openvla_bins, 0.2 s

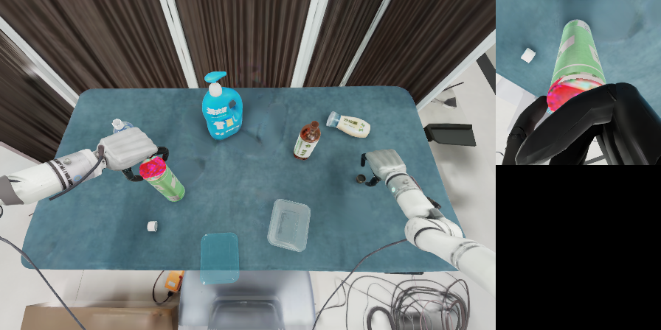R 396 30 766, -35 38 86, -1 -92 40, 57, tips -33 88 129, -47 134 143, -53 91 109, -55 90 77, -78 87 74. L -253 7 598, 23 57 79, 69 -66 28, 66, tips 13 84 132, 29 142 146, 25 93 80, 41 90 71, 60 84 65. Camera 766, 0 -41 -91

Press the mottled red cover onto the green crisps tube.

128 128 128 128 128 128 131 128 128 128 128 128 128 128 128 128 128 128 128 128 128 128 128 130 130 128 128 128 126 128 128 128 128 128 128 128 128 128 128 128 128 128 128 128
